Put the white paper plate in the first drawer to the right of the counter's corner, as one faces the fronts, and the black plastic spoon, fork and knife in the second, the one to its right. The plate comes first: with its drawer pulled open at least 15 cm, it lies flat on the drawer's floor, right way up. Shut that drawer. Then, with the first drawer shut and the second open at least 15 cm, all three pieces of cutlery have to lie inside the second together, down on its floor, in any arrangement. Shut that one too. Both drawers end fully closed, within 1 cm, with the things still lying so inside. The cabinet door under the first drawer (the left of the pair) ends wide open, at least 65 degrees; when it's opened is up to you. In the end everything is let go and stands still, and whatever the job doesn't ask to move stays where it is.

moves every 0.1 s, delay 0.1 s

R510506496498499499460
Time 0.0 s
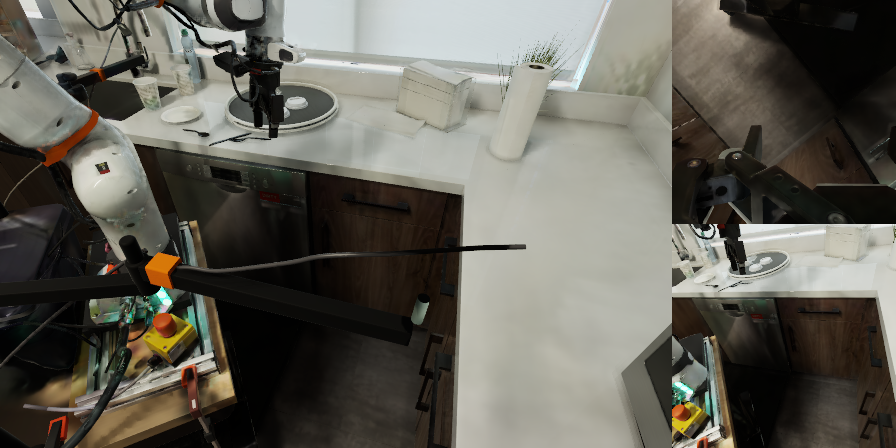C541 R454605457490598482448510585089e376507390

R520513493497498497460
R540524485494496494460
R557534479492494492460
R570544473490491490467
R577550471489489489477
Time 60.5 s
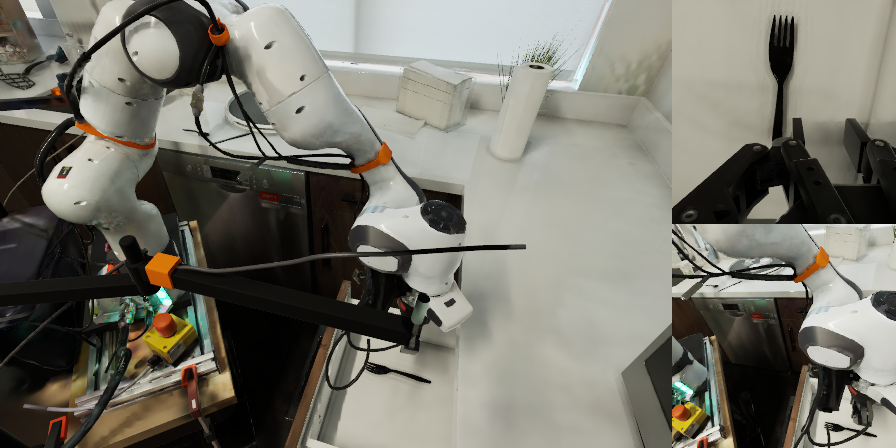C541 R531665357495600501519500598034e447528387

R449467585496487512500
R448476584496487512500
R447480582496487510500
R447480579496488508500
R446478577497489507500
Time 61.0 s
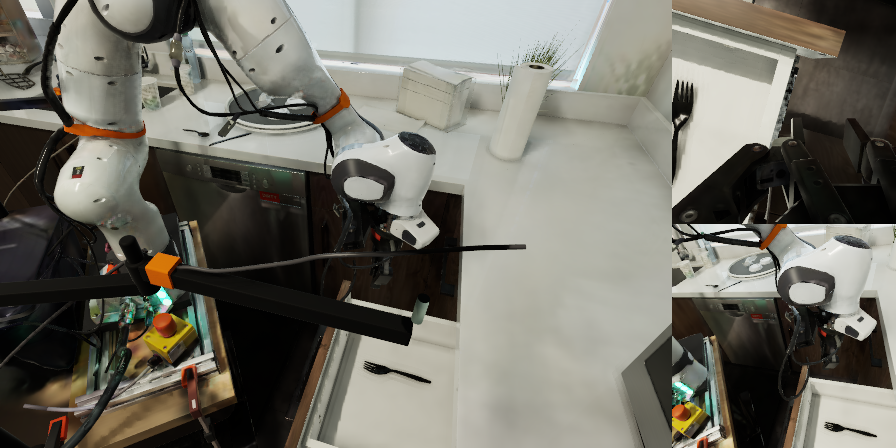C541 R516658391484599498500502600034e434517397

R445476575497490506500
R445474573497491504500
R445473572497491503500
R445473571497492502500
R445473570497492501500
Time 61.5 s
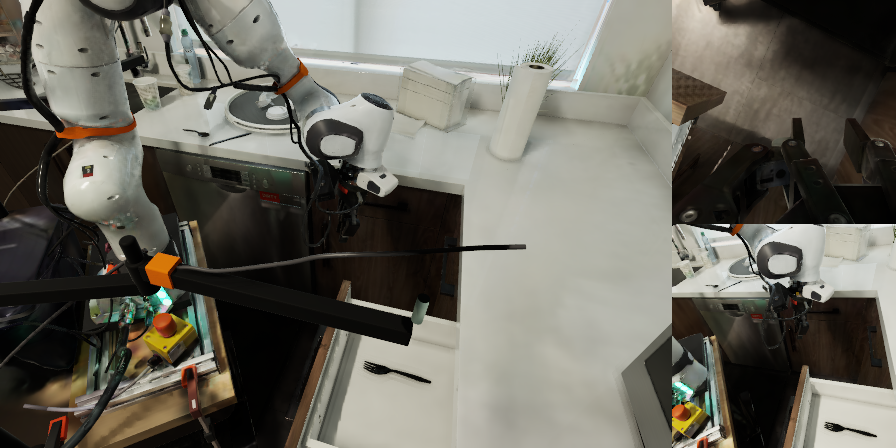C541 R497652423480598496485501599034e421511402

R445472570498493501500
R445472570498494501500
R445472571499494500500
R445473572499495500500
R445473572499495500500
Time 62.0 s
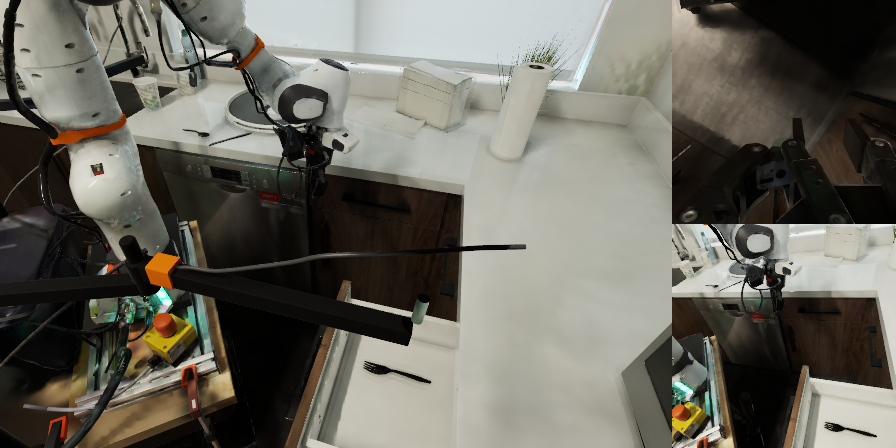C541 R478645453482598494472501596034e410508404

R445473572499496500500
R445473571500496499500
R447472572500496499500
R448472573499496499500
R449473575499496499500
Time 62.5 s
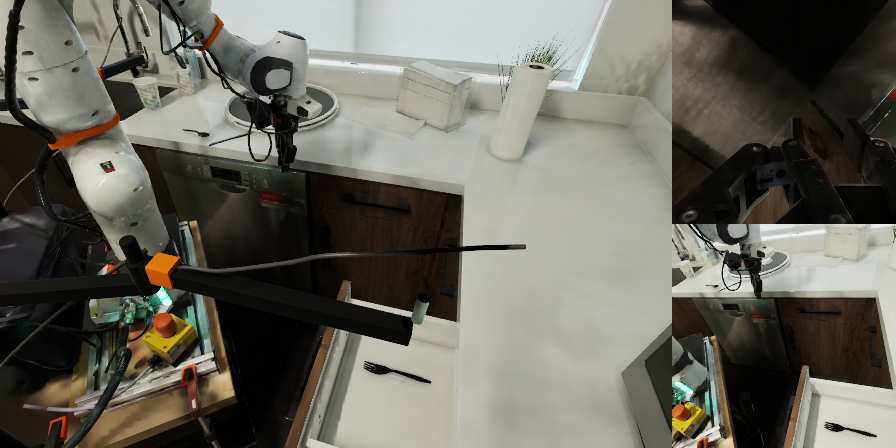C541 R456638481486599495463499593034e402507407

R450475576499496499500
R450478578499496500500
R450483579498496500500
R452487581498496500500
R454493582497495499500
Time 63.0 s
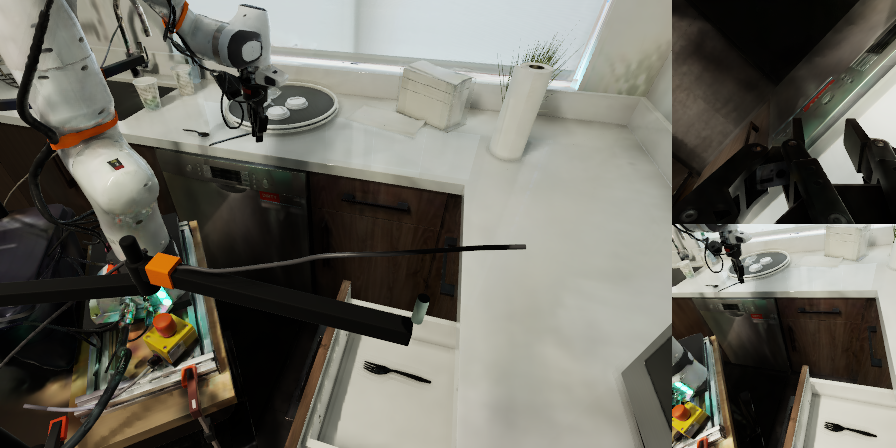C541 R434629510489599499455496589034e401509413

R455498582496495499500
R457507581496495498500
R458514581496496498500
R467527569496497498500
R474536557496498498500
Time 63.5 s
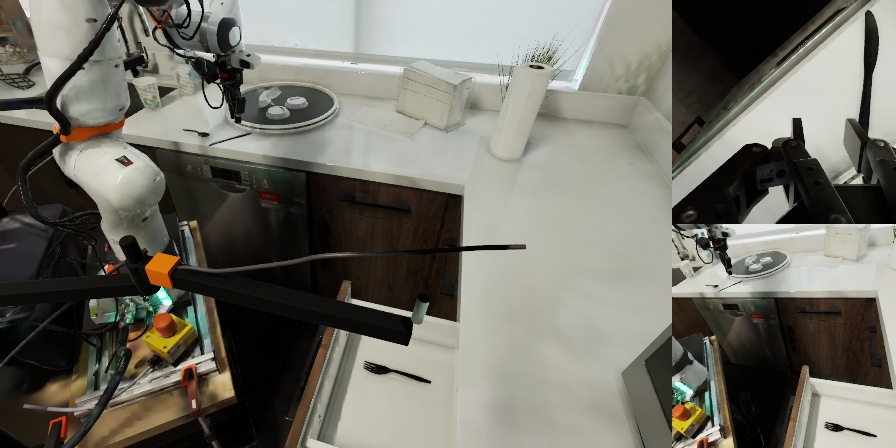C541 R414630538491600500446496584034e407515428

R488540538495500498500
R497539525496501498500
R505527516497502498500
R509515511498503497500
R510506508499503496500
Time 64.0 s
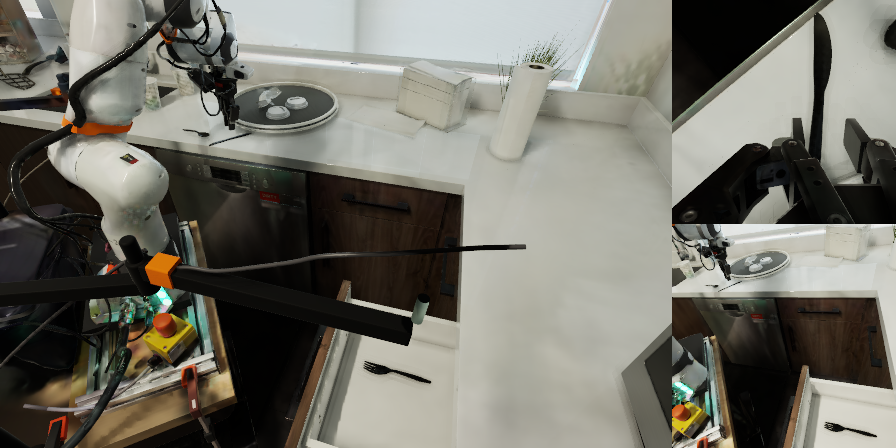C541 R408642546489599496444497583034e412523440

R510501506499503496500
R509500505499502496500
R508501504499502496500
R506502503498502497500
R504503501498501498500
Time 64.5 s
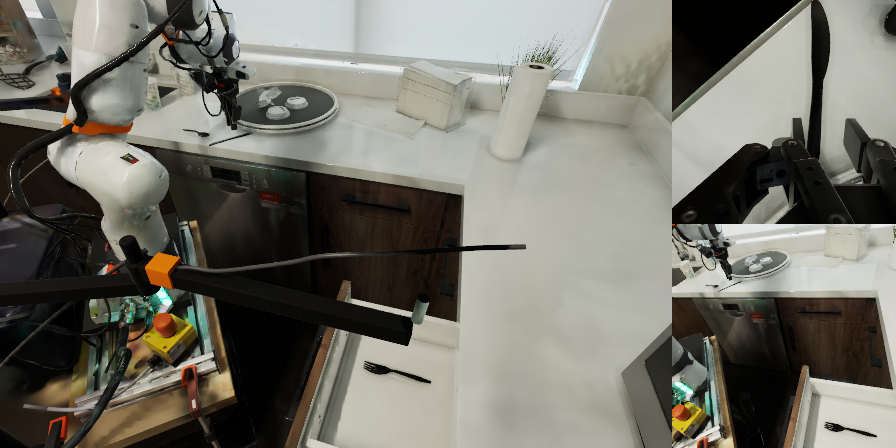C541 R410641548492600497446498584034e412524441

R502502500
R501501498
R501500498
R500499498
R500499498
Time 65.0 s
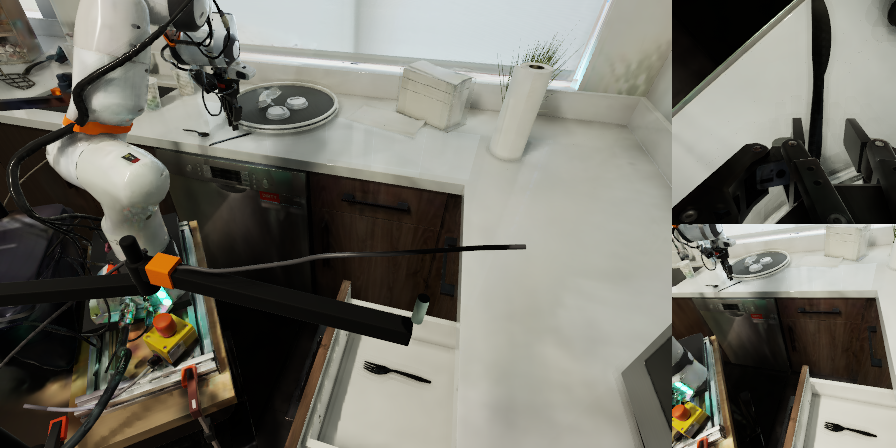C541 R410642548493600496446500584034e412524442

hold
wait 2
R497508500
R495517500500498500500
R495524500
R496528501
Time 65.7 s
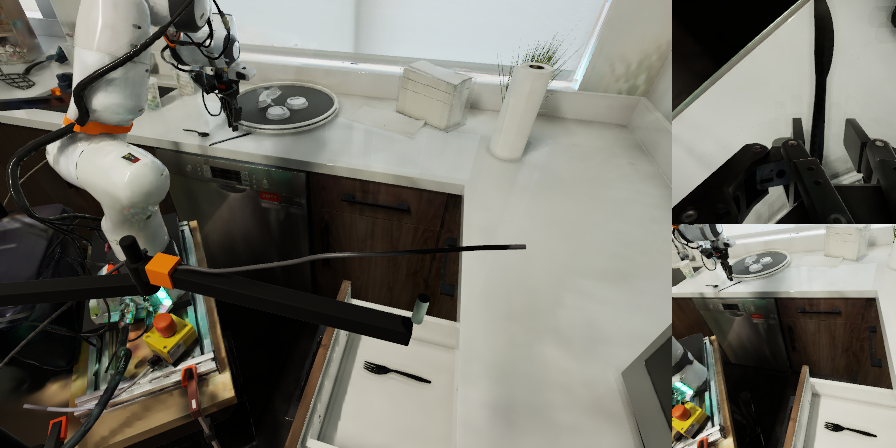C541 R409645547493600494445501583034e413525443

R498524503
R500519505
R501512505503500500500
R501508505503501500500
R500505505504501500500
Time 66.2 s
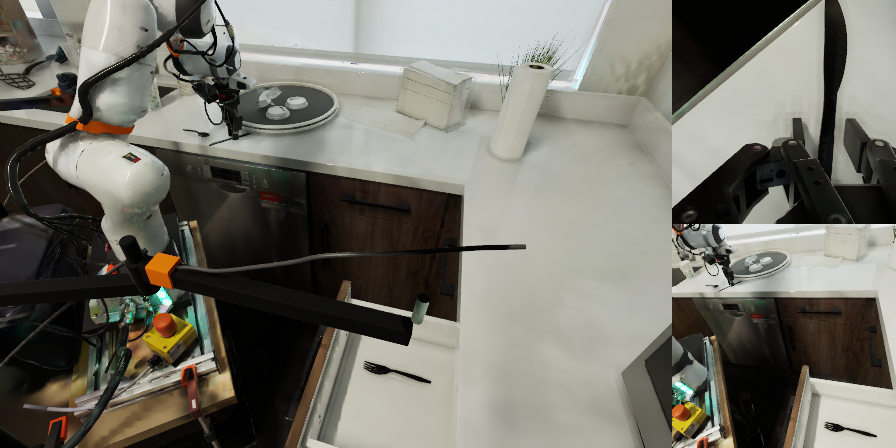C541 R409651546493599492444502583034e414528446

R500503506504501499500
R500503505503500499500
R500503504503500499500
R499503504
R500503504503501500500
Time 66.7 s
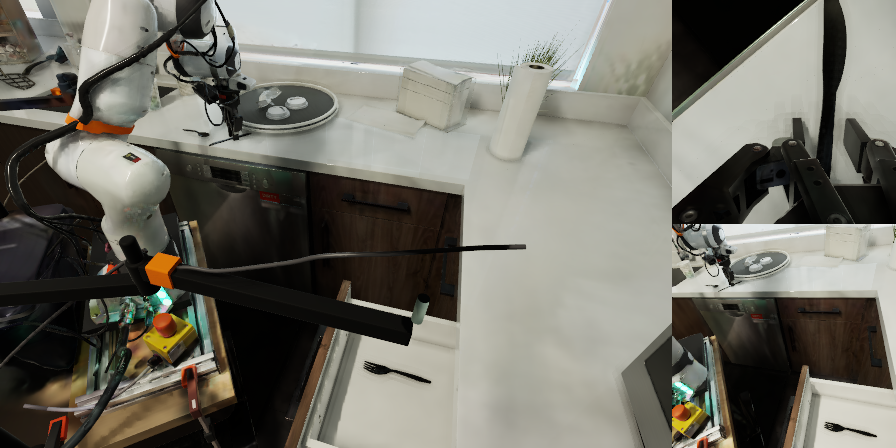C541 R409651547493600493444502583034e414528446

R500503502
R500502500
R500502499
R500501498
R500501497
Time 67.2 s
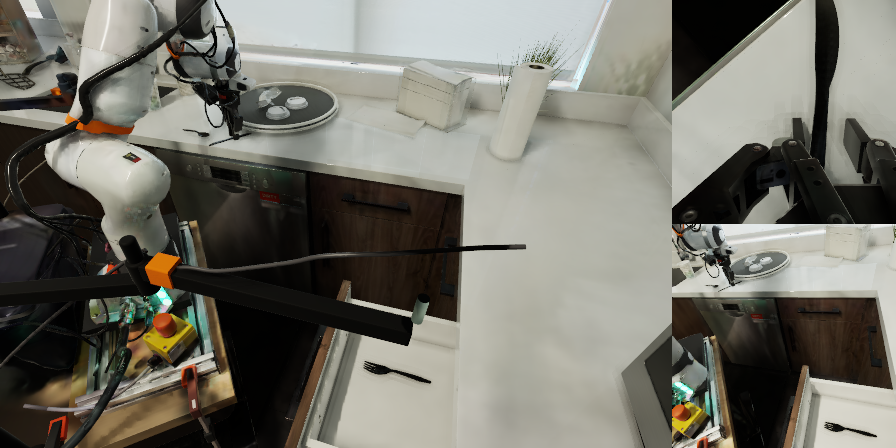C541 R409652548493600495445500583034e414528446

R500501497500500500466
R500501497500500500466
R499501497500500500469
R499499496500500500479
R499499496499500500489
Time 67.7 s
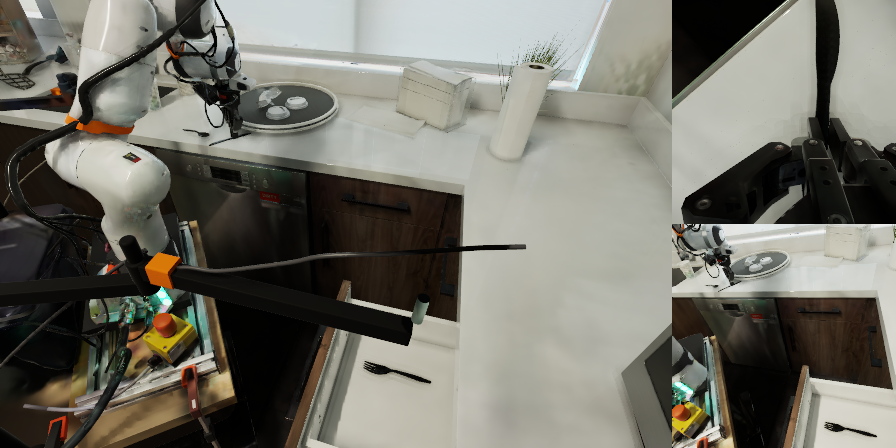C541 R409651548493600496445500583010e413528446

R499499496499500501491
R495497489499500501491
R492494482499500501491
R489491477
R488488474
R488474477
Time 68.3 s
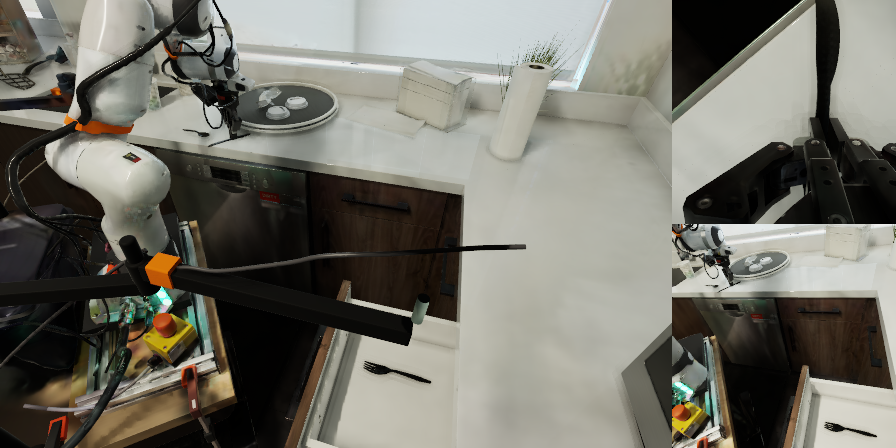C541 R408651545494600496444501583010e412526444

R489460481
R492451486
R494448487
R495460487
R495474488498499502491
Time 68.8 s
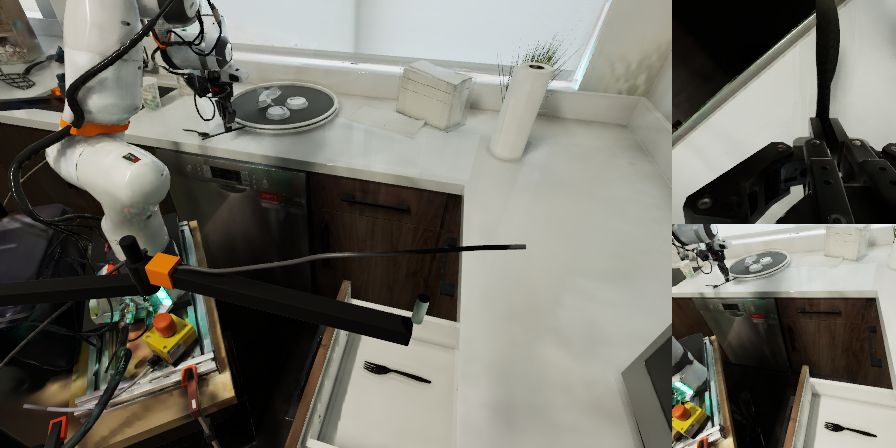C541 R407640543495600498446499584010e409521438

R495486489497498503491
R495492489497498503491
R495493491497498503491
R495492492498498503491
R496491494498499503491
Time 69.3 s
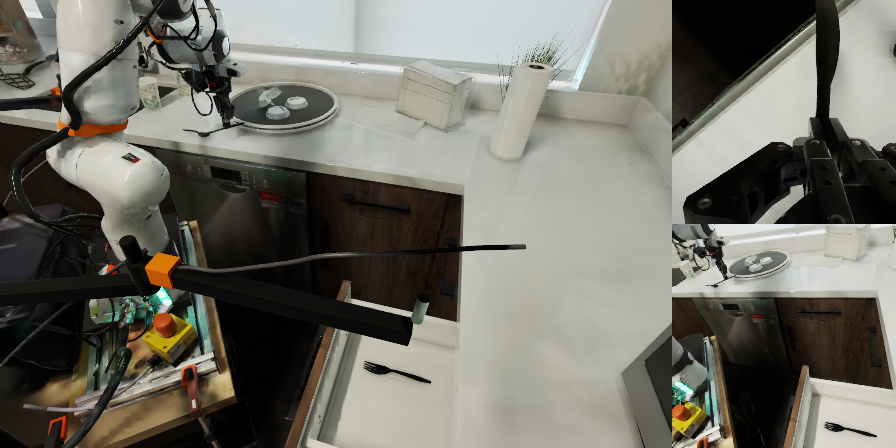C541 R406638541495600496445500584010e408519435

R497492496
R499494498
R499497500
hold
hold
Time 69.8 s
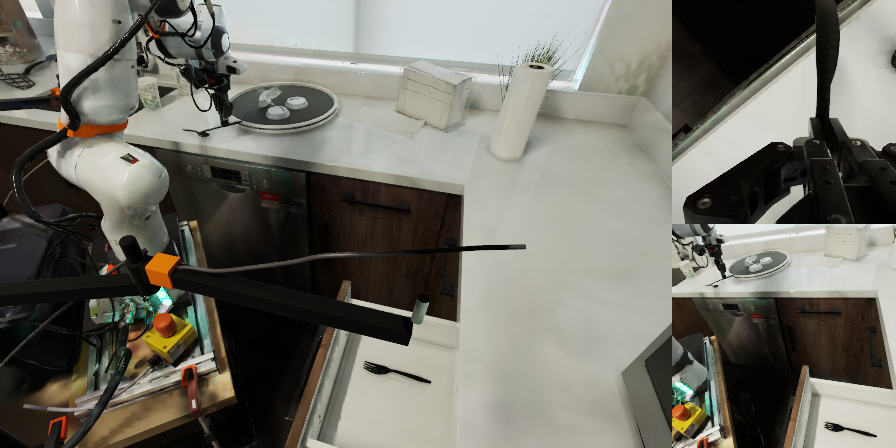C541 R405636540493600495445500583010e408518434

R500502501
R500502501
R500502501
R500502501
R500502501
R500502501
R500502501
R500502501
R500502501
R501501502
hold
R501500502
R501499502
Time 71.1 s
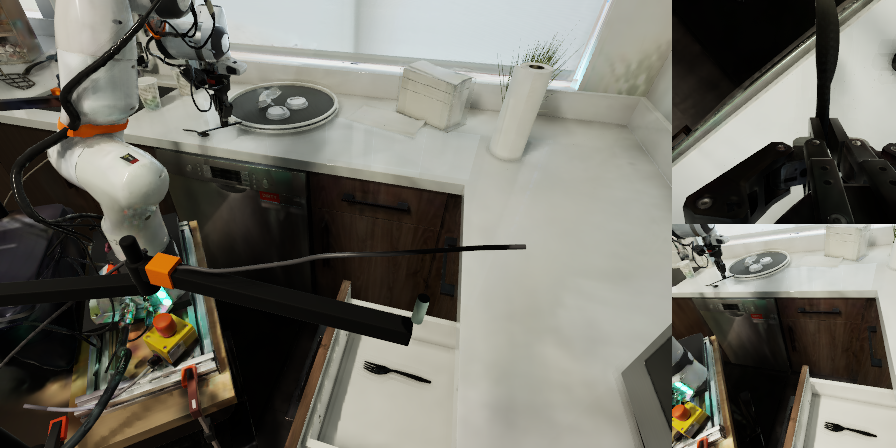C541 R405636539493600495445500583010e408518434

R501499502
R512499490
R523499477500501501491
R536499460500502501491
R546498446501502501491
R554496432501503501491
R558495423502503500491
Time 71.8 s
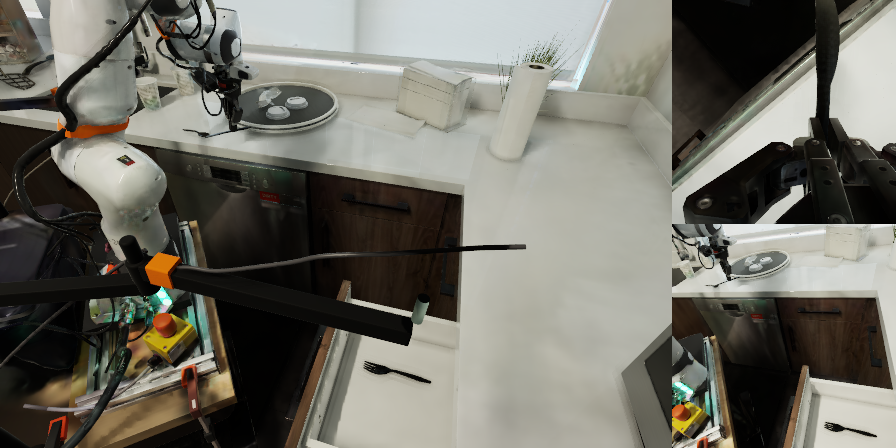C541 R418638529489599493448500585010e409515428

R559494417502504500491
R559495414502504499491
R557495412502505499491
R556496412502505498491
R553497413502505498491
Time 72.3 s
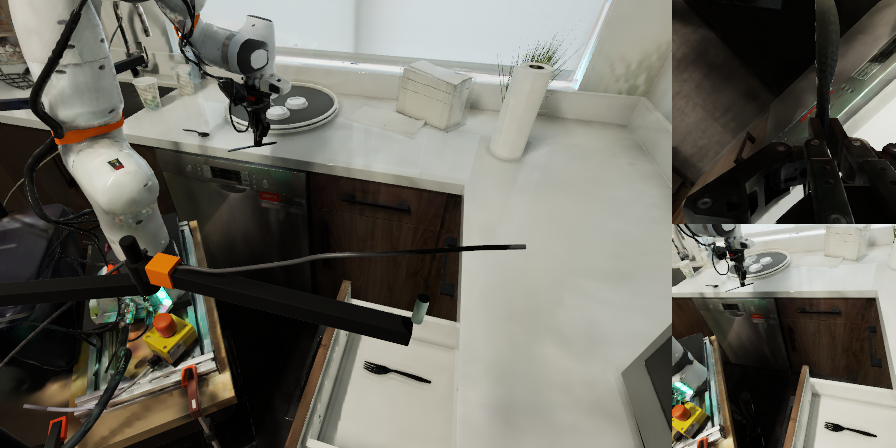C541 R443637501485599493454499589010e406509415

R552498414502505498491
R550498414502506498491
R549499414502506498491
R547500414502507498491
R546500414502507497491
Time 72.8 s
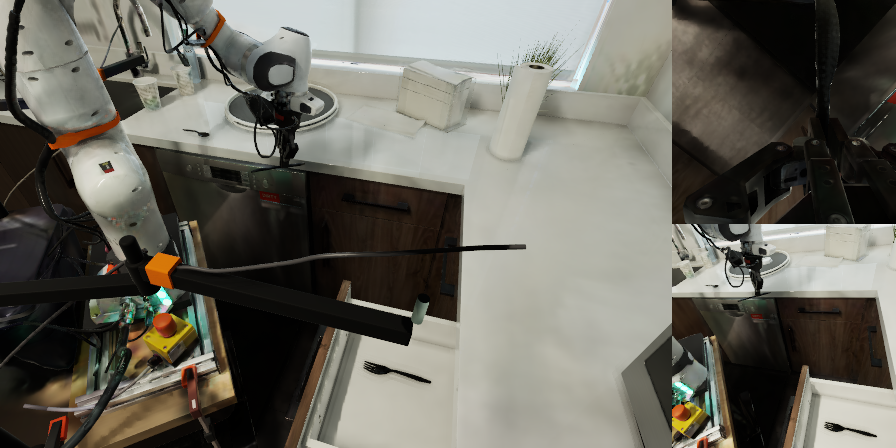C541 R465638469483598494463499593010e403507405

R545501413501508497491
R545502412500508496491
R544503410499508496491
R542503410498508495491
R540504409498508495491
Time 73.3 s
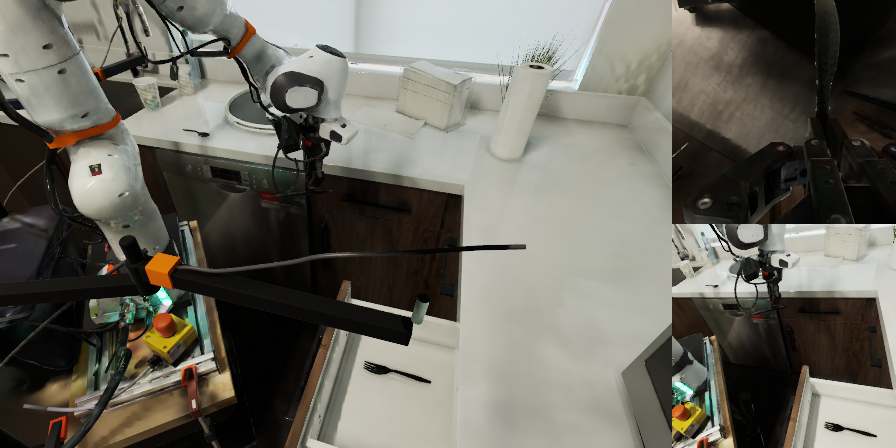C541 R484638437482598498477498597010e404506398

R539506409498509495491
R538508408498509495491
R538509408498510496491
R538511407497511496491
R538511407497511496491
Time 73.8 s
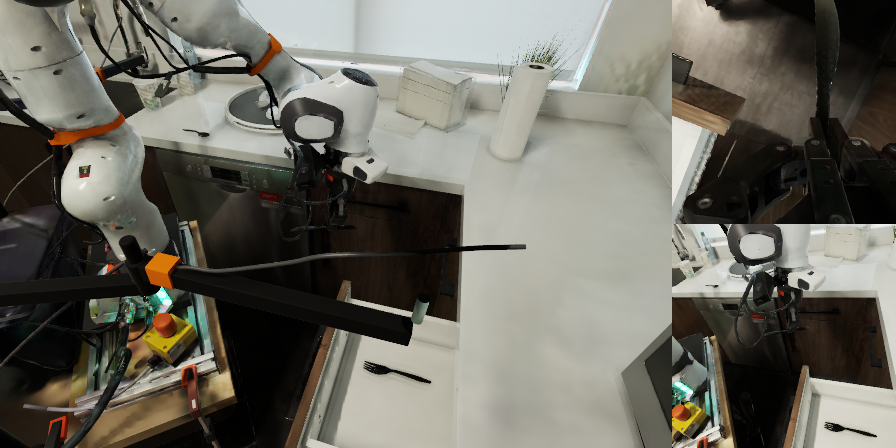C541 R498640403486599501493498600010e409507394

R538513407497511496491
R538514407497511496491
R538516408497511497491
R539518410498511497491
R539522413499512497491
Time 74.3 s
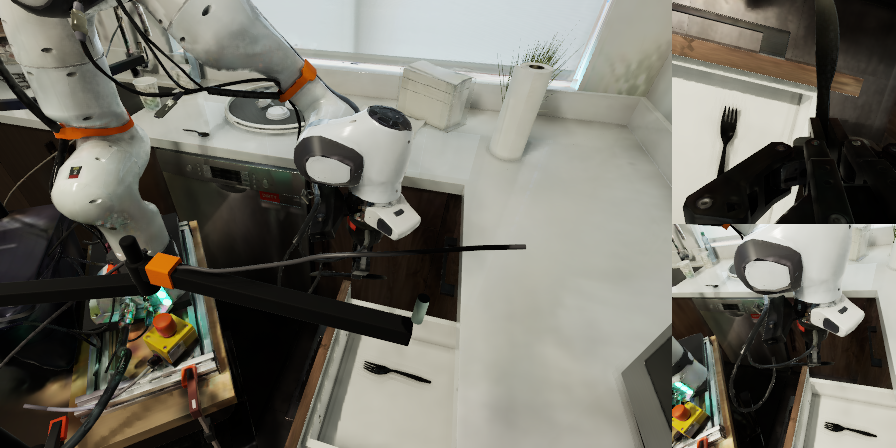C541 R510643368490599501511500599010e420511389

R540525414499512497491
R539530417499511497491
R538535421499510497491
R532541438498507498491
R526545454498505499491
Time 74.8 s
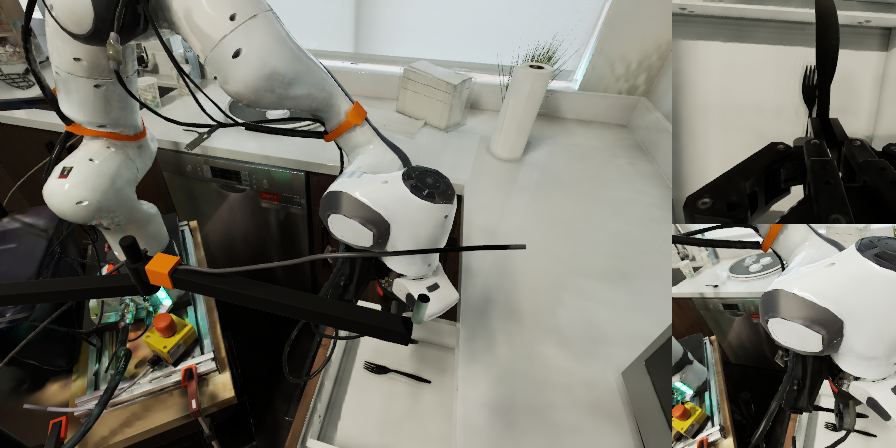C541 R521652338493600503527499596010e437520384

R521556473
R520564487
R522568492
R524569493
R525559492
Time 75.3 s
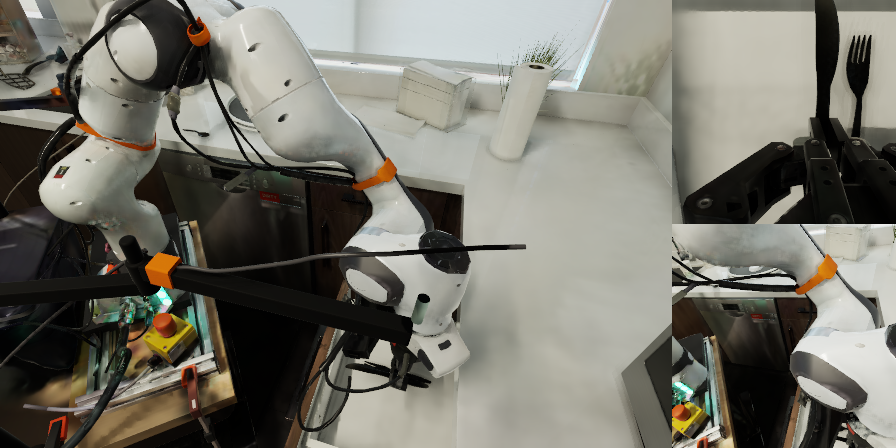C541 R525673333492600503530500595010e451533379

R525548490
R522532491500498497491
R519520493500498497491
R514510495500499497491
R510504497500499497491
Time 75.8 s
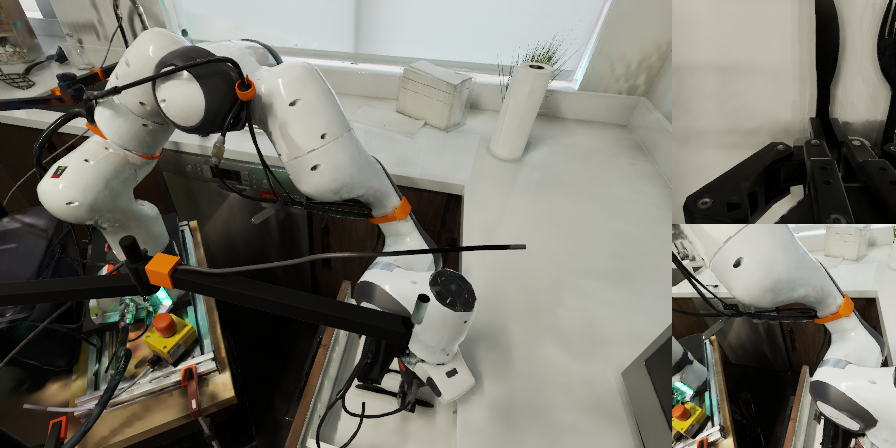C541 R530686330491600502530501595010e459543377

R508501499
R506501500
R505501500
R504501500
R503501500
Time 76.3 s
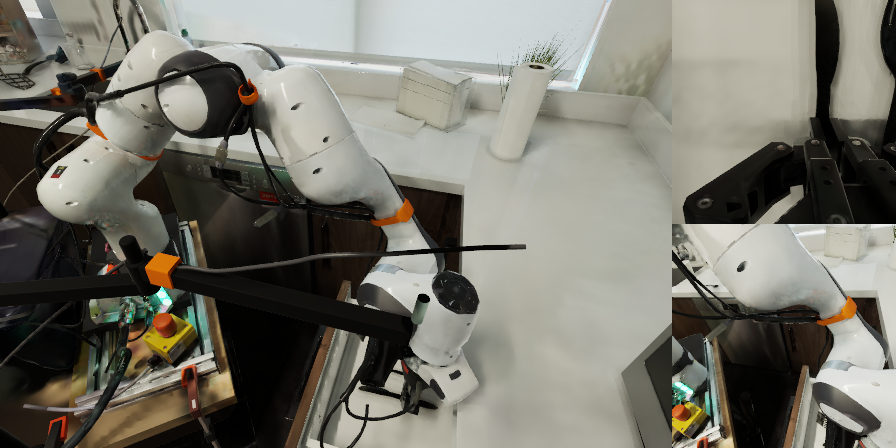C541 R532686330493600502530500595010e460544376

R502501500
hold
hold
hold
hold
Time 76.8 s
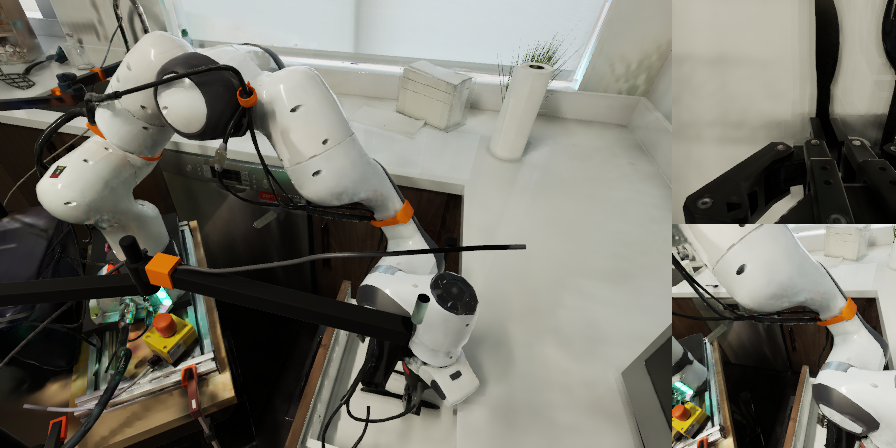C541 R533687330494600502529500596010e460545376

hold
R499500500500500500520
R499500500500500500520
R499500500500500500520
R499500500500500500511
hold
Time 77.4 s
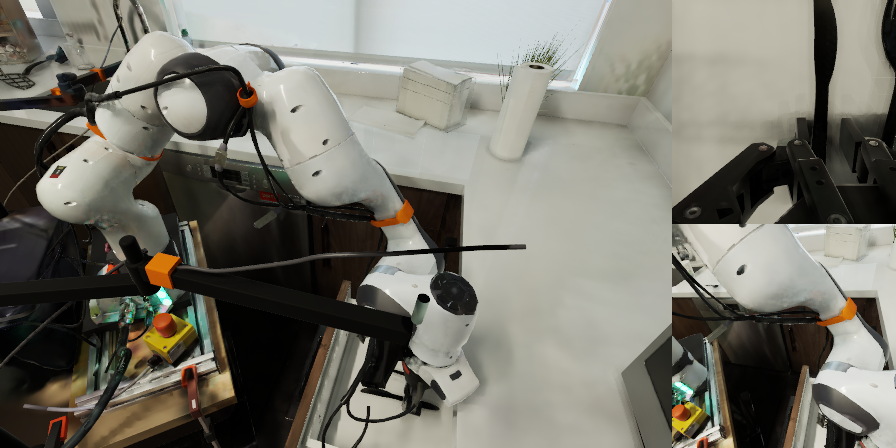C541 R533687330494600502529499596030e459544376

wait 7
R499487502
R499475503
R493456516499500501500
R486441528499501503500
R473434550498502505500
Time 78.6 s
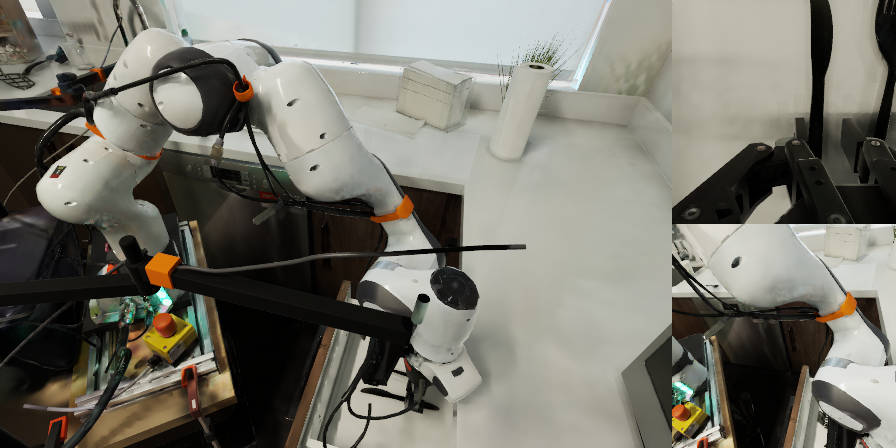C541 R534681332496600502529499596030e456540378

R461433567497503507500
R451442580496503508500
R444451586495504508500
R440460587495504508500
R439466585495505508500
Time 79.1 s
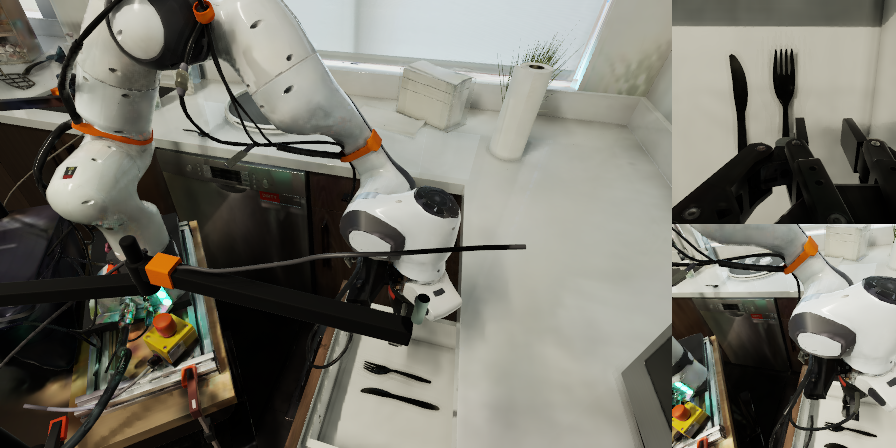C541 R523663359491600498531504595030e443523390

R439471582495505508500
R441474580494505508500
R442476578494505507500
R444478579493505507500
R445479579494505506500
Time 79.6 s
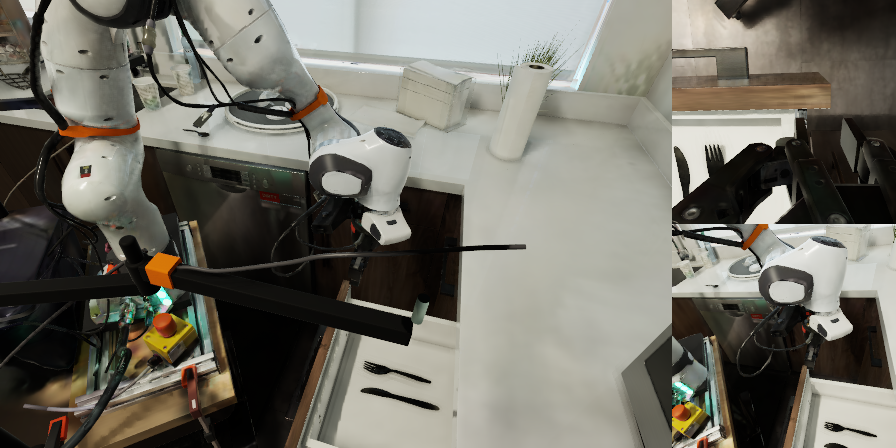C541 R504657392483598494534511593030e427513398

R446480577494505506500
R446479575494505506500
R447479573494505506500
R447478572495505506500
R447478573496505506500
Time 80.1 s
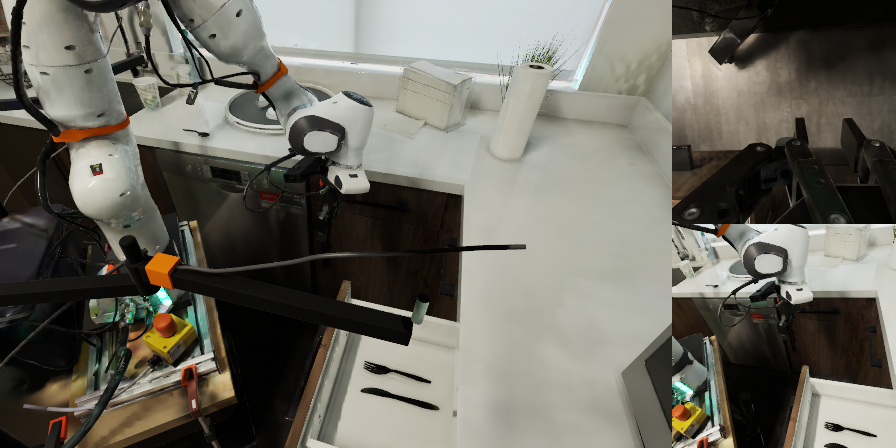C541 R486653423476597491536517592030e416509401

R446478574498506506500
R446478574499506506500
R445478573500506507500
R444477572500506507500
R444476572501506507500
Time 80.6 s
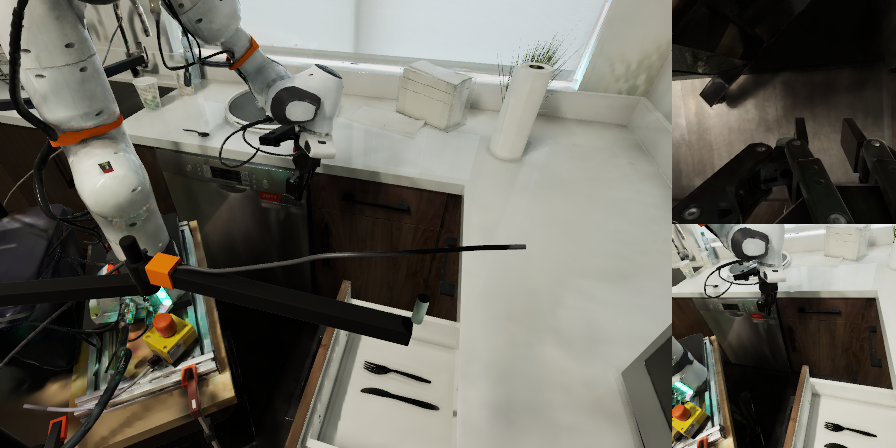C541 R465648453470595494538518591030e409508405

R444475573501506507500
R444474573502506507500
R444473573503506508500
R443472572504506508500
R442472572504506508500
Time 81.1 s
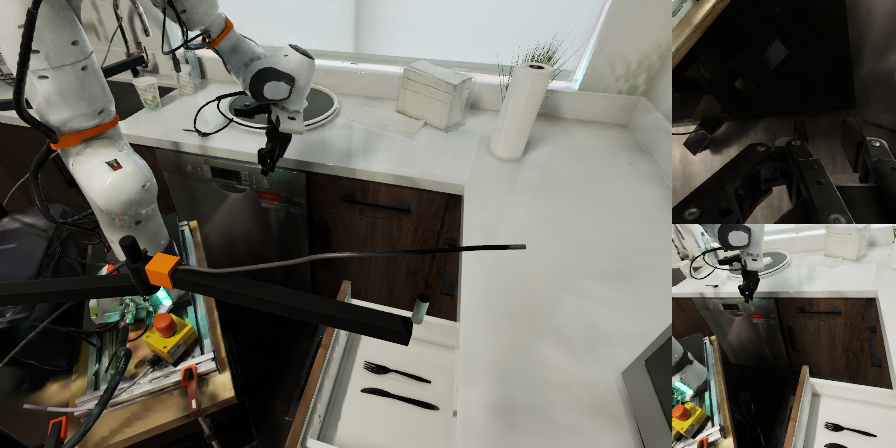C541 R444641481463593502542515590030e405508408

R441472571505505508500
R439472571506505508500
R439474572507505508500
R440477573507506508500
R441481575507506508500
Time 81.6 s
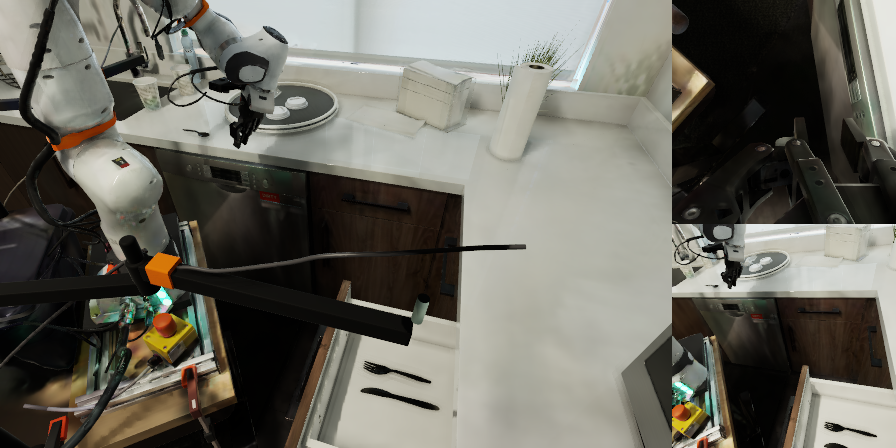C541 R420632507456589514544509589030e401508411

R440485577507506508500
R439490578508506508500
R438495579508505509500
R438503579507505509500
R438510579507505509500
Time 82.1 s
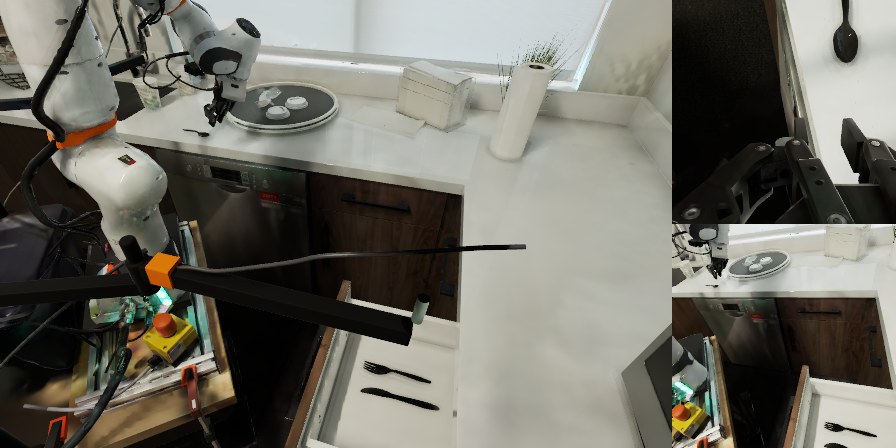C541 R396628533450582527548501588030e401510419

R445522571505505508500
R450532563504504507500
R464536547502503506500
R475535535501502505500
R487523524500501504500
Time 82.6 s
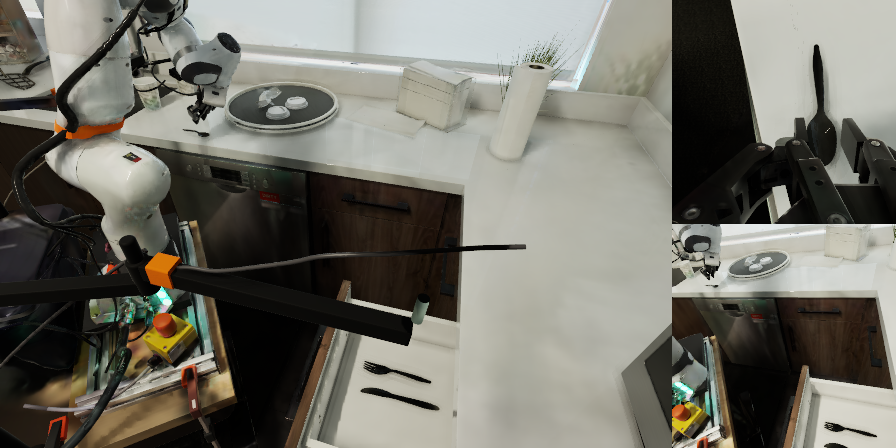C541 R379638550447578534552498586030e405517433

R494511517500501503500
R496501514
R496496511
R495495509
R495496507
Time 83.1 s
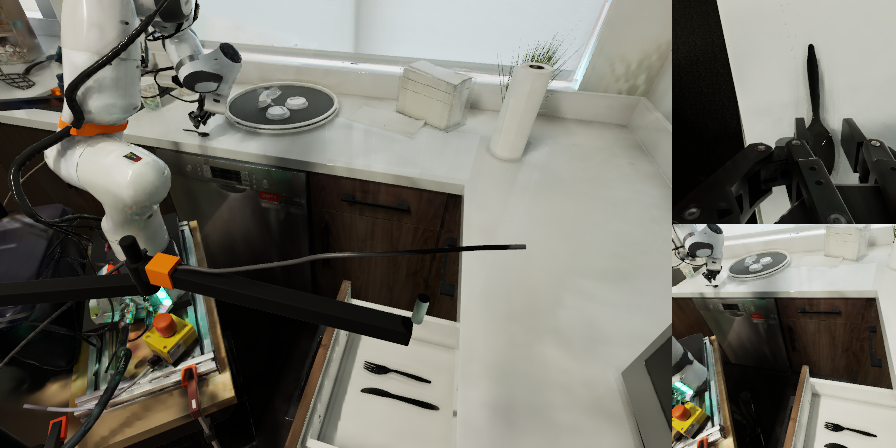C541 R379641553446577534552499585030e407520438

R495498505
R496500503
R497501502
hold
hold
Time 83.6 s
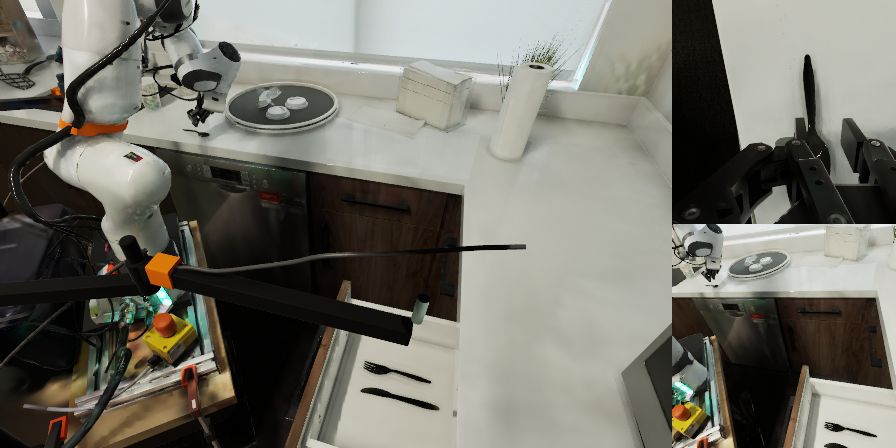C541 R377641555445576535552499585030e407521439

hold
R501499498
R500499498
R500499498
R500499498
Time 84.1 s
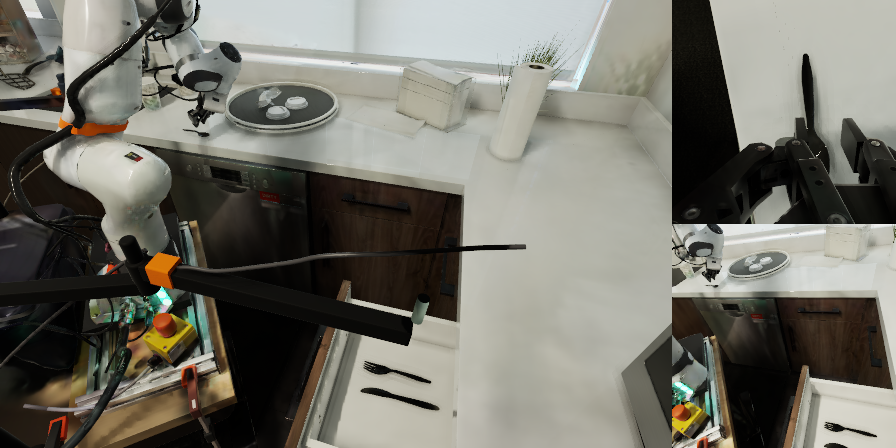C541 R377641555445576534553500585030e407521440

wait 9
R492502503500498500500
R485506508500496500500
R483512510500496500500
R484519511500496500500
R490526510
